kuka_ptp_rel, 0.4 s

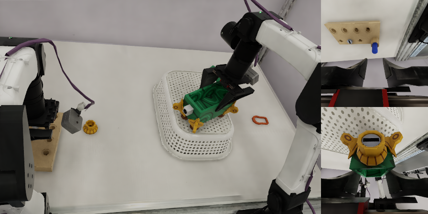R joints 14 107 102 -87 -11 79, 303 -156 176, -9 16 -98, -90 -43 1, 75. L joints 1 76 63 -78 -1 96, 209 349 132, -1 1 -100, -100 8 1, 53. Camera -249 190 731, 66 -24 -71, -15 -97 19

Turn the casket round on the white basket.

R: PTP_REL {A1 -0.17, A2 -2.55, A3 -7.51, A4 4.49, A5 0.29, A6 2.75}
R: GRIP(33.2)
L: GRIP(53.2)
